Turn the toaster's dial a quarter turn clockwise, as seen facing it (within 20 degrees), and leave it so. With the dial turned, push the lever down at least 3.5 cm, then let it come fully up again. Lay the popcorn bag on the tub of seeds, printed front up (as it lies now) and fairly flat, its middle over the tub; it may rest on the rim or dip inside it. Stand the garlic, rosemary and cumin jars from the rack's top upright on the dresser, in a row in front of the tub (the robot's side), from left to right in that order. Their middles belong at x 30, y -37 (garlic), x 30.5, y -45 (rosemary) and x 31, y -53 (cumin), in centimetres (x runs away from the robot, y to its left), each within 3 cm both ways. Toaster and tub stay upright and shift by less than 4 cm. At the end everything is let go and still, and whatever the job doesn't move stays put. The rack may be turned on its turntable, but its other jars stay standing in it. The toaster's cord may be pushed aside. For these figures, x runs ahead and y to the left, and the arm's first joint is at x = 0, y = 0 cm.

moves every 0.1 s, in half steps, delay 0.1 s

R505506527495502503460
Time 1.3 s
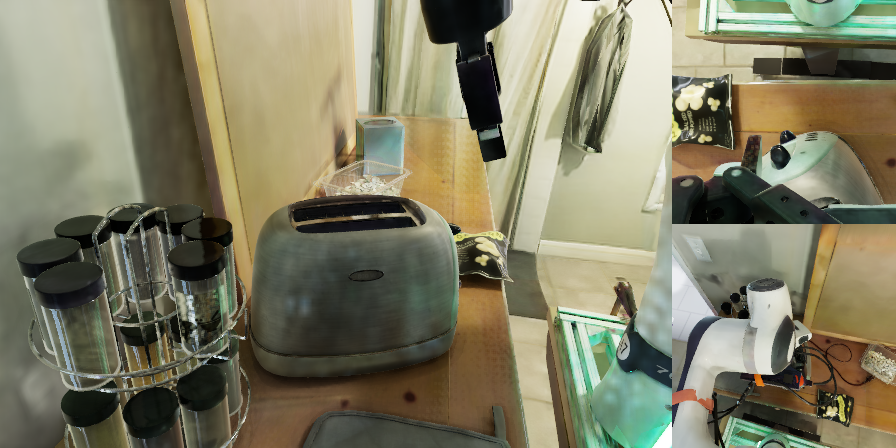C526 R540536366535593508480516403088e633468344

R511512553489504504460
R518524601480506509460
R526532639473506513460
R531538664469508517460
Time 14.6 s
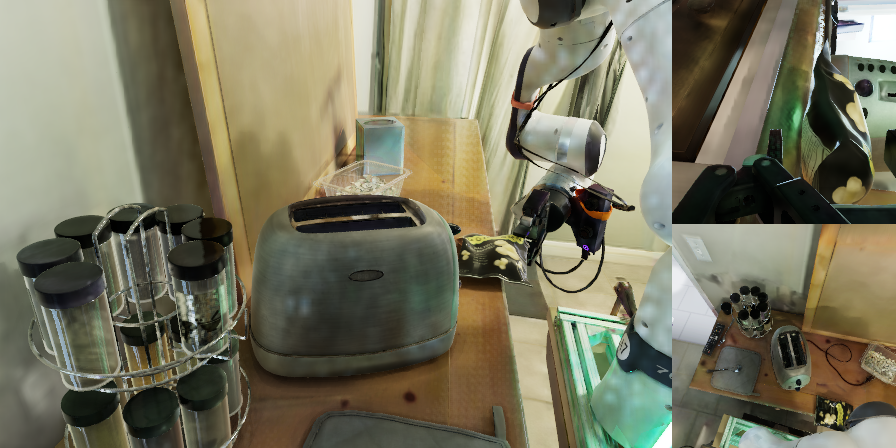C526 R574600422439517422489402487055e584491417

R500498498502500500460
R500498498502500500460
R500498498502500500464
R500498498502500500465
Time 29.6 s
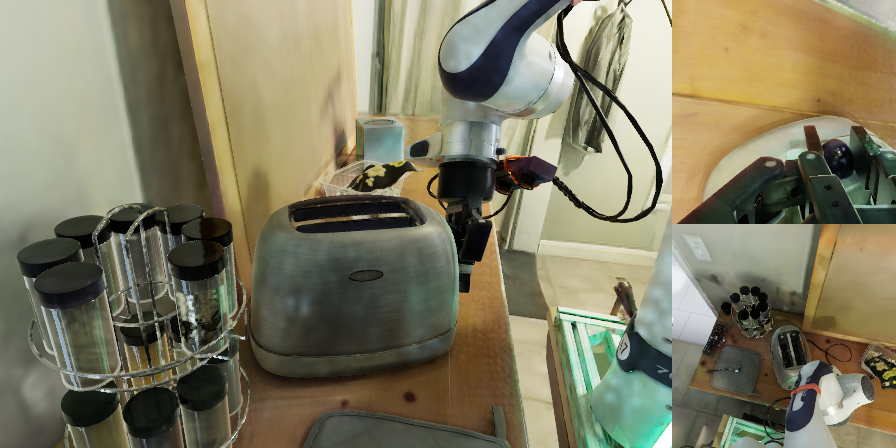C526 R539592381492584446514447416024e615462354

R493492507447496488490
R492492509447496488490
R492492509447496488490
R492492509447496490490
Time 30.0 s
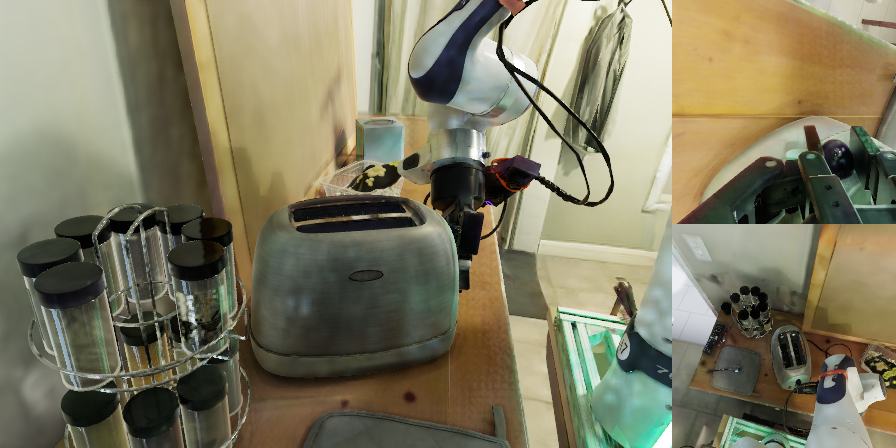C526 R539591381495569428511428431024e600462365

R492492509447496490490
R490494508447496490490
R490494508447496490490
R493496505454496494490
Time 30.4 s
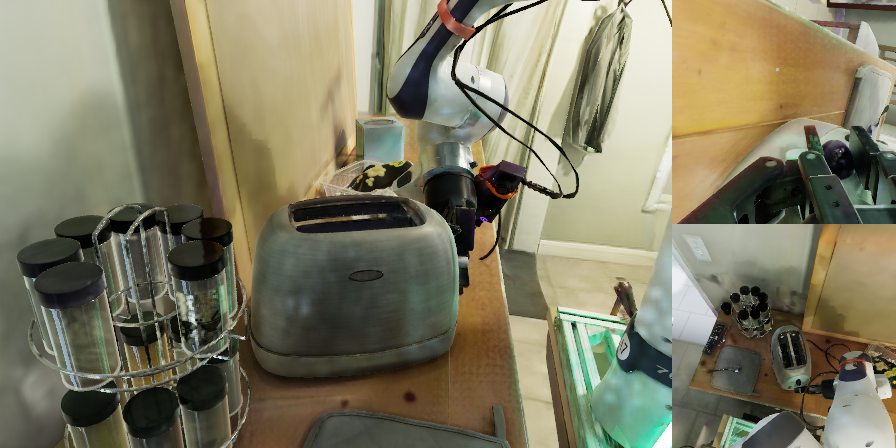C526 R539591381498550414508414450024e586465376

R498498500462496495490
R498500500474498497490
R496500499484498499490
R496500499492496501490
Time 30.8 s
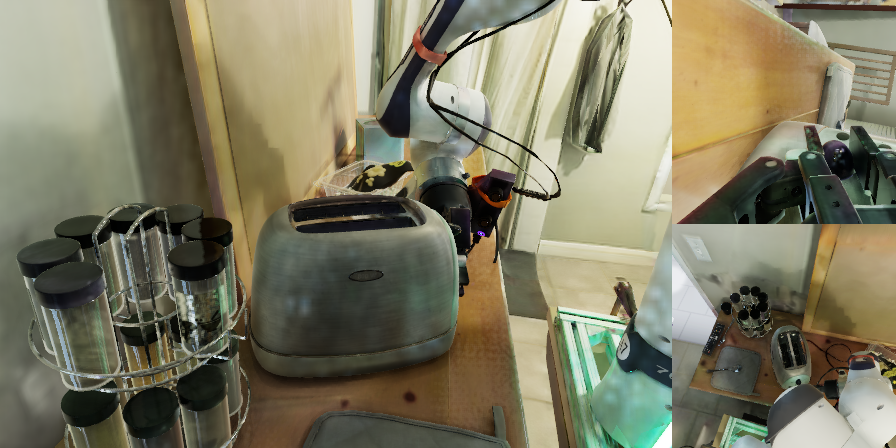C526 R539591381499537407506407463024e577469383

R496500499494496499490
hold
hold
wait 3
R496500499496498499516
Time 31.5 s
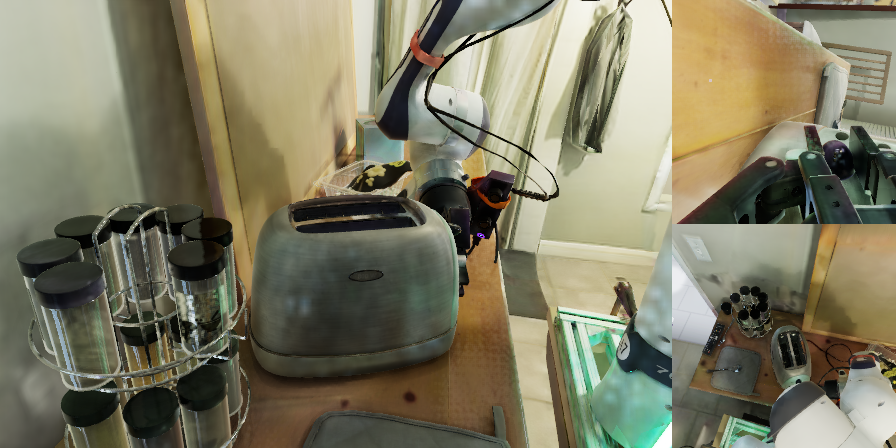C526 R539591381499537407506407463024e576470383

R496500499496498499516
R496502499496498499516
R496500501496498499509
R493500503
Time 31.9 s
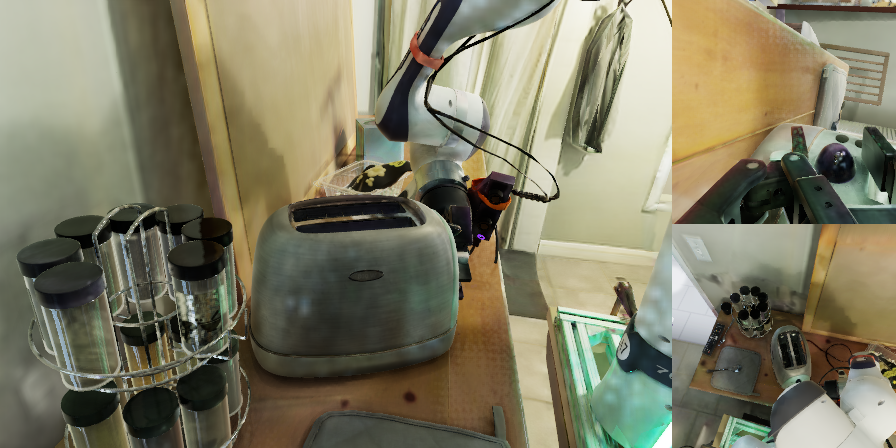C526 R540591380500536407507407464040e576470384

R493498503
R493496503
R493496503
R493494503
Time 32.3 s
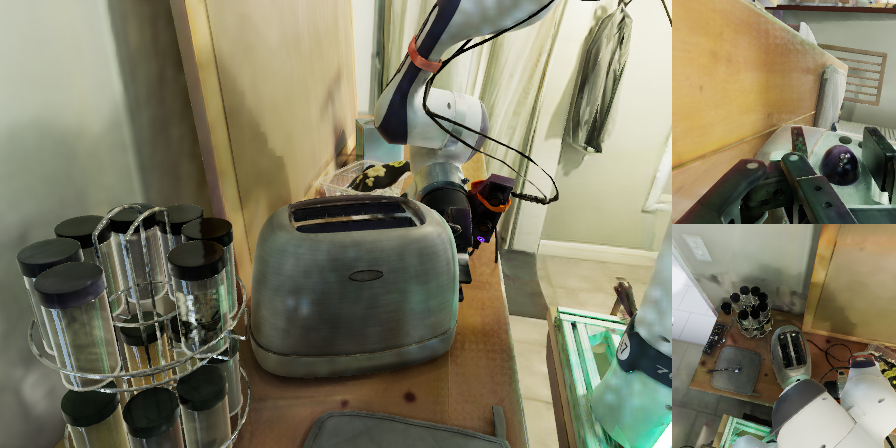C526 R540592380500535406507407465040e575471384

R493494503
R493494503
R508494503508498499506
R517494505512498500506
R526494505516498501500
R528492503516498501500
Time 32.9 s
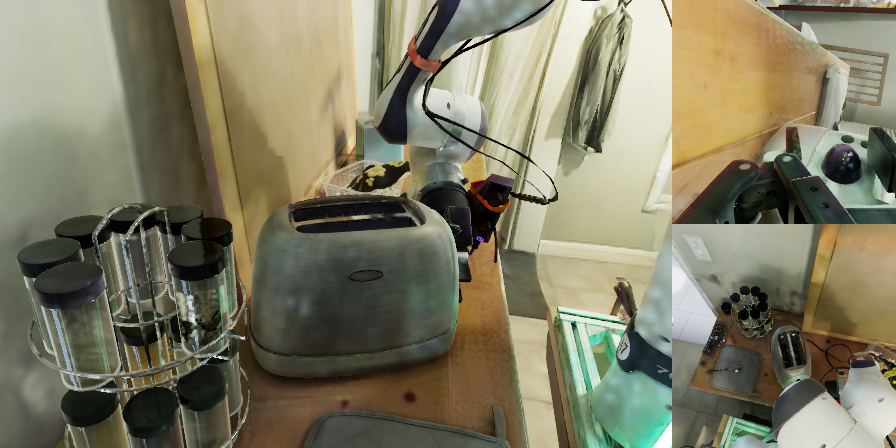C526 R539592381500537407507407463046e576470384

R529492499530498503510
R529492497542498506510
R528490493552500505507
R526484489558500506500
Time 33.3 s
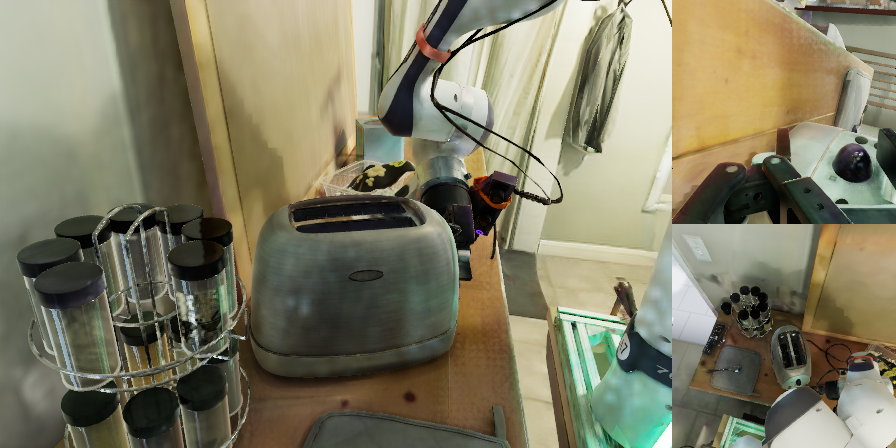C526 R540594383499550413511414450056e583467378

R525482484560502507500
R523482484560502507500
R523486484560504507500
R521490484562504507500
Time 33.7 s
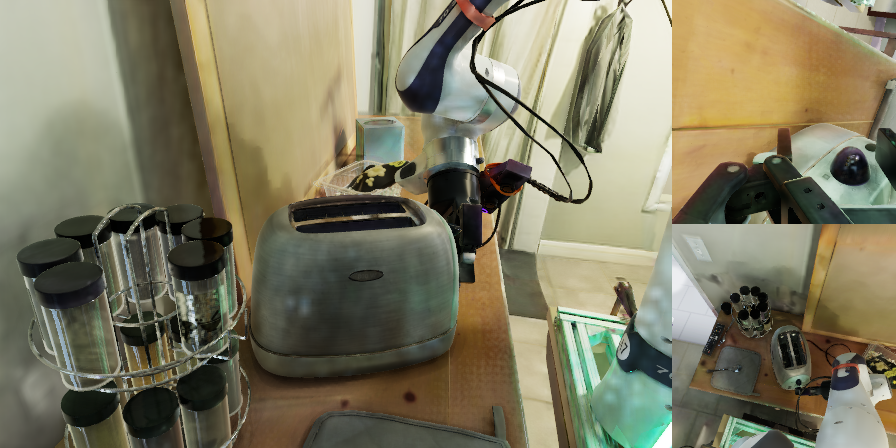C526 R540593384497571430514431430056e599462366

R521492485561504509500
R521494487561504509500
R514494488551504509500
R510496492541504507500
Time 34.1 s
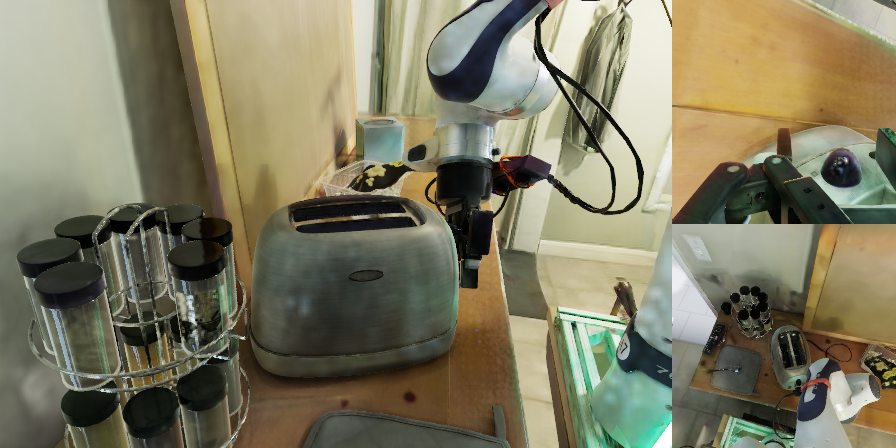C526 R540593383494587450517452414056e615462353

R507498493530504505500
R505500497520504502491
R500502498514504501491
R498504500511504498493
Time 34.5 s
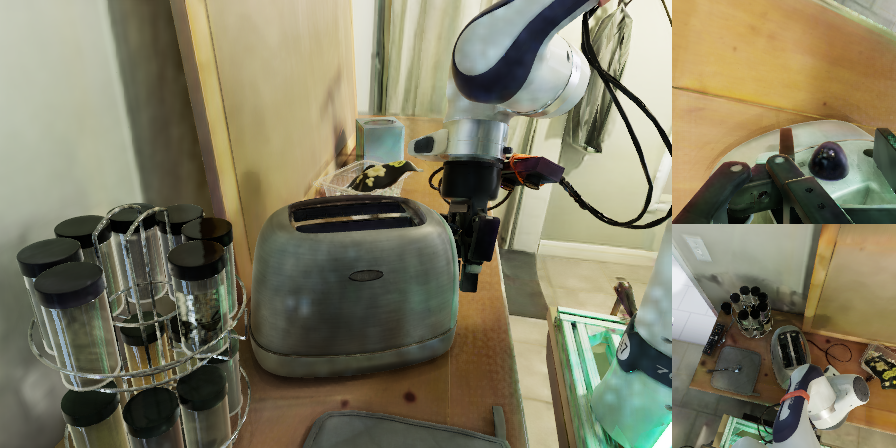C526 R539592382491591459518461410046e623464347

R500504500509504497500
R504504499507504497500
R506504501507504497500
R506504501506504499500
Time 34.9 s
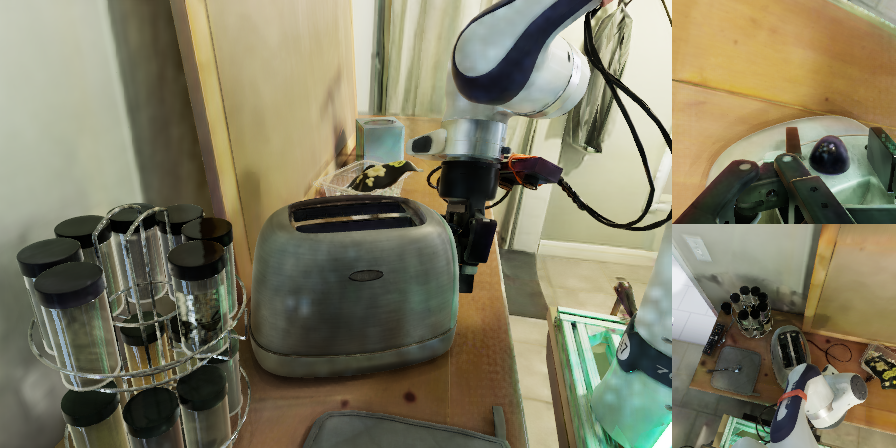C526 R538592381491591460518462409046e623464347

R506504501506504499500
R506504501506504499500
R506504499506502499500
R506500499
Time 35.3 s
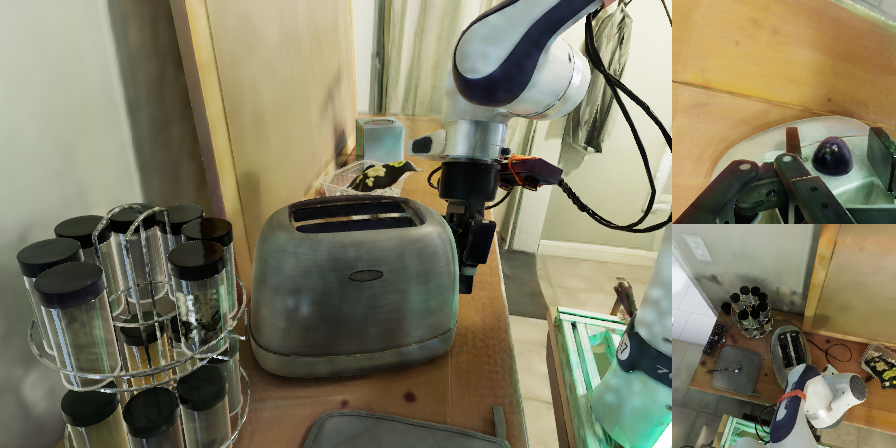C526 R538592382490592461517463409046e624465347

R506498499
R504498499
hold
hold
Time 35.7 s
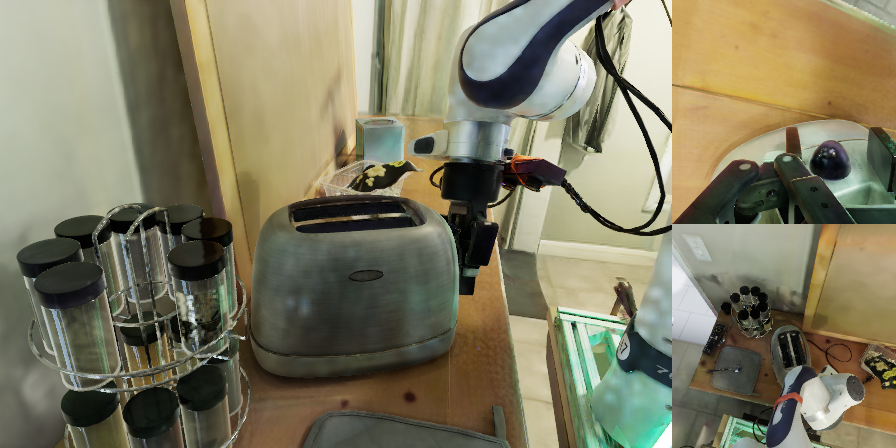C526 R539592381490592463517465408046e626465346

hold
hold
hold
R497502504498502498492
R495502503498504498492
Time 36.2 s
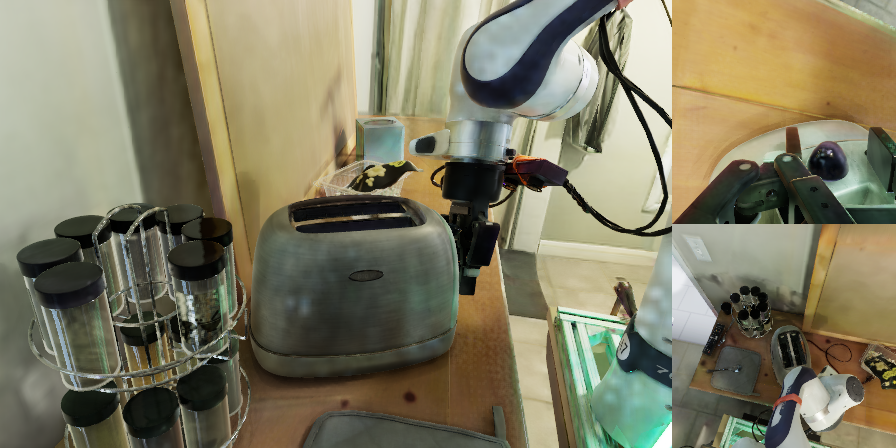C526 R539592381490592463516465408043e626465346

R495502503498504500460
R497502504500504500462
R497502504498502500465
R498502502498502500476
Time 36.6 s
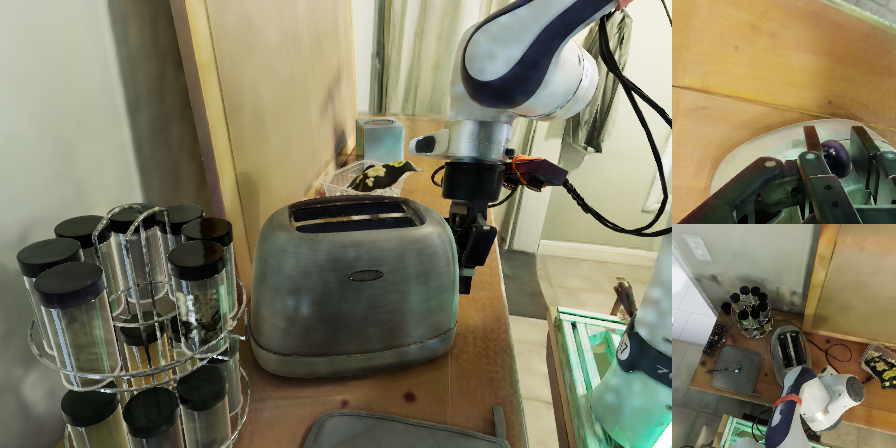C526 R539592381490592463515465408025e626465346

R498502502498502500476
R498502502498502500476
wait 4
R495500505492502499490
R490496508484502497490
R490496508484502497490
R490496508472502495490
R490496508463500493490
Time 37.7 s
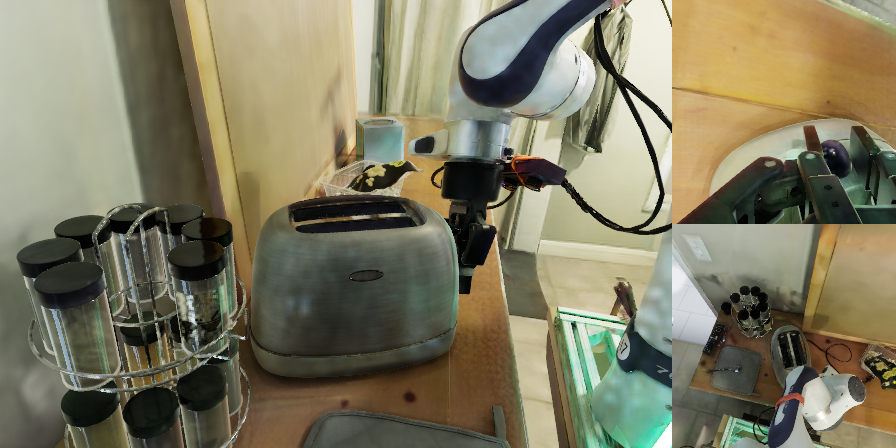C526 R539592381490591460515461409025e623464348

R490496508453500491490
R490496508447500490490
R490496508445500490490
R490496508445500492490
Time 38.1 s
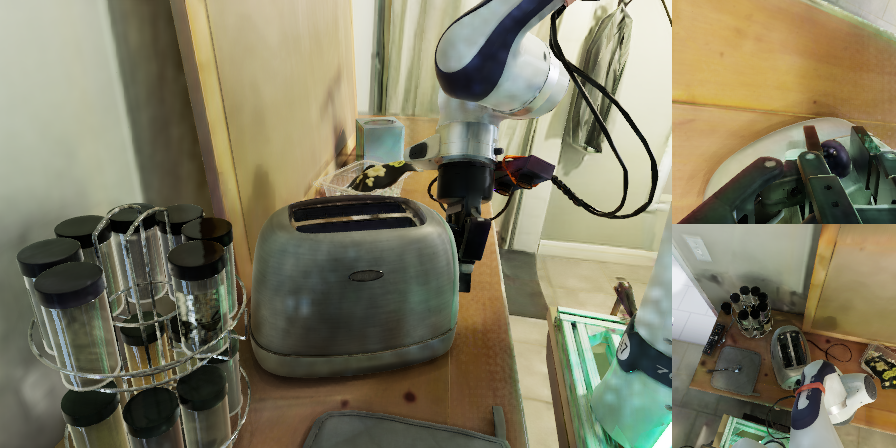C526 R539592381493582443513444418025e613462356

R490496508445500492490
R490496508447500492490
R490496508447498492490
R490498508447498492490
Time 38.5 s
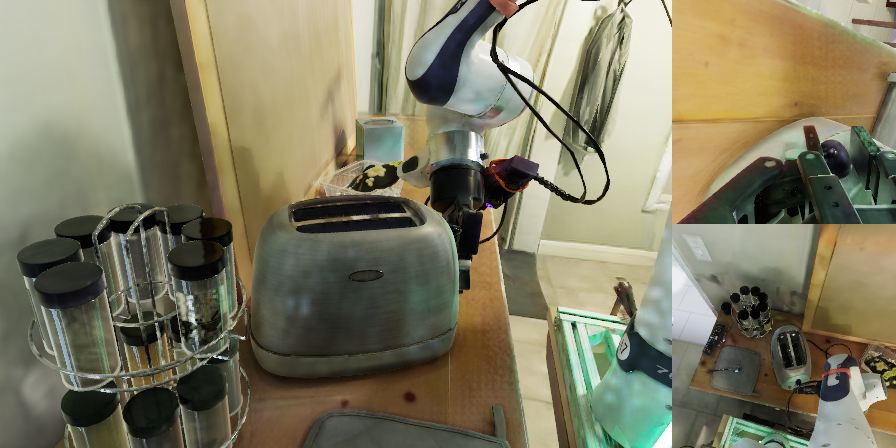C526 R539591381496567426510426433025e598462367

R490498508445498492490
R490498508444500494490
R493500505452500495490
R496504501460500499490
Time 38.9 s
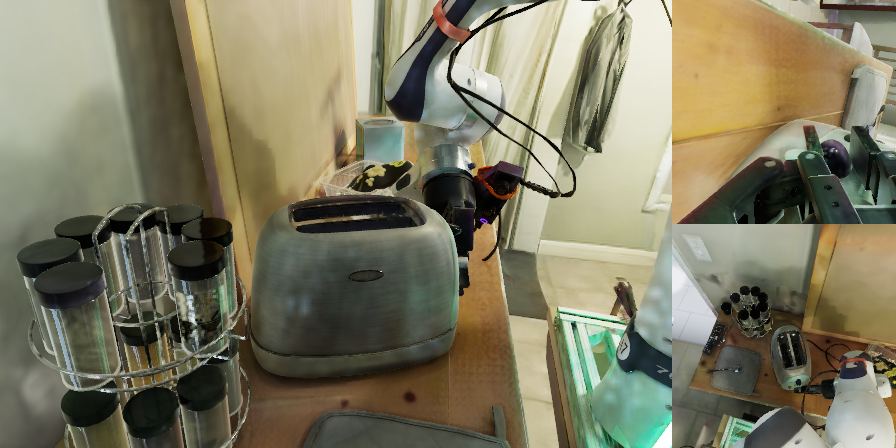C526 R539591380499549413506413451025e585465376

R496504499471500501490
R496504501481500503490
R496506501487500504490
R496506501491500504490
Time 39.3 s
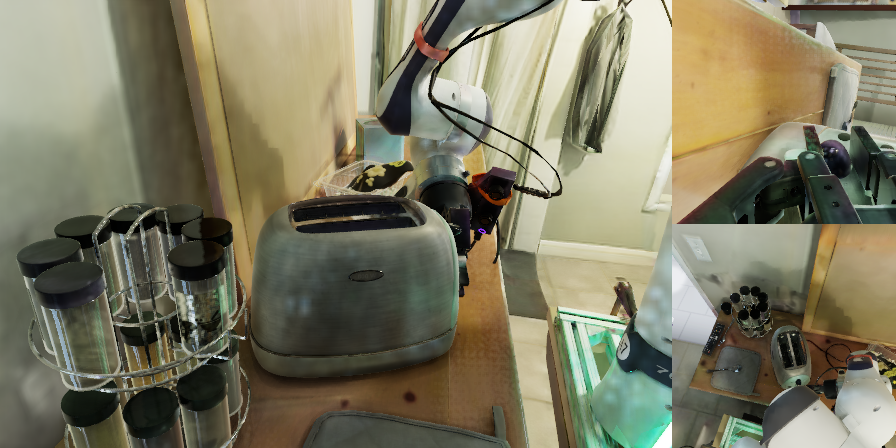C526 R539591380500541409504409459025e578468381

R496506501491500504490
R496506501491500504490
R496506501493500505490
R496506501495500505490
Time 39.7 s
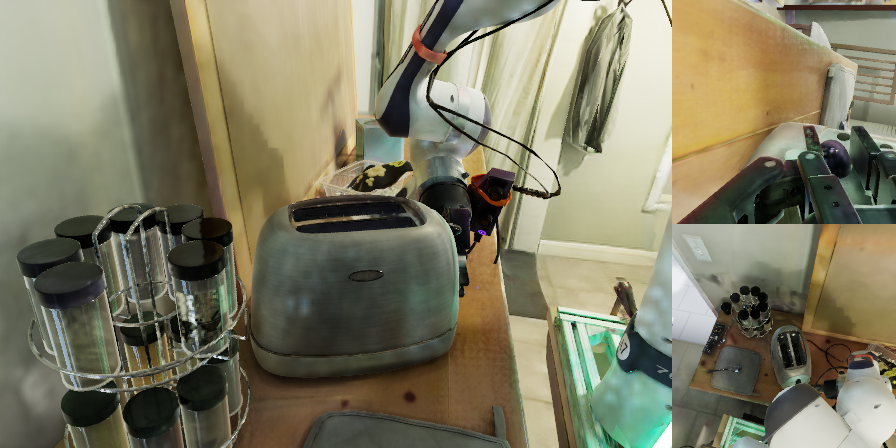C526 R539591380500539408504408461025e577469381

R496506501497500506490
R496506501
R496506501
R496506501
R496506501499500506515
